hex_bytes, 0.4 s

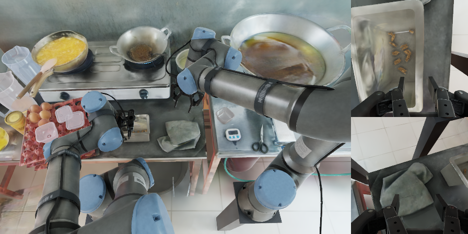R 10 728 513, -25 89 -39, -94 -12 33, 58. L -255 834 445, 9 99 13, 1 13 -99, 39. Camera 930, -2 84 54, 100 3 0

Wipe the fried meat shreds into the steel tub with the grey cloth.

80080080080080080055D8057984F98008008008BC
